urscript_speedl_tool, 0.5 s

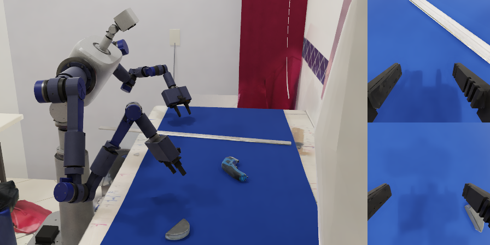R -22 707 1413, 55 83 -8, 41 -35 -84, 82. L 3 742 2180, 40 73 -55, -81 0 -59, 60. Camera 814, 0 34 94, 100 0 0

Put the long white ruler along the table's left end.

speedl(in_tool([0.000, 0.000, 0.000, 0.00, 0.00, 0.00]), a=5) # right
rq_move(0) # right
speedl(in_tool([0.118, 0.079, 0.091, 0.34, -0.84, -0.62]), a=5) # left
rq_move(72) # left
